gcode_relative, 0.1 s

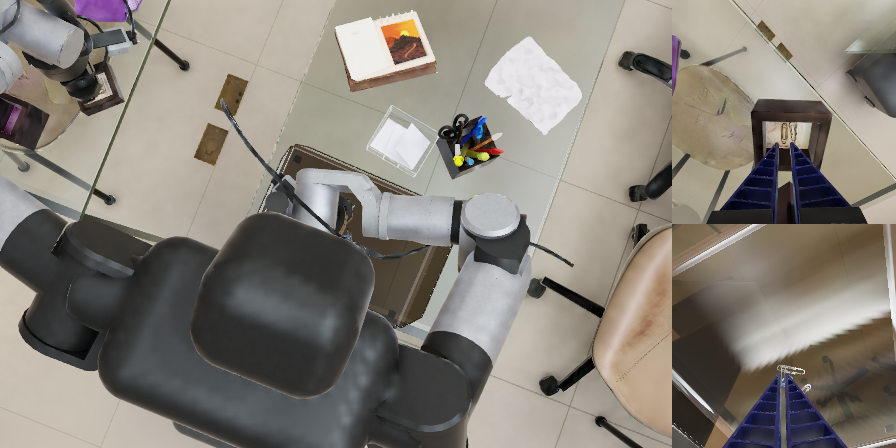R 191 -11 24, 0 0 -100, 92 -40 0, 7. L 287 504 41, 0 0 -100, -69 -73 0, 15. Camera 109 -67 1408, 7 3 -100, 36 -93 -1

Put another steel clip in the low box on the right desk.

T1 G91 G1 X1.8 Y-4.5 Z11.2 A0.0 B0.0 C0.0 S4.6
T2 G91 G1 X0.7 Y0.5 Z9.4 A0.0 B0.0 C0.0 S14.9
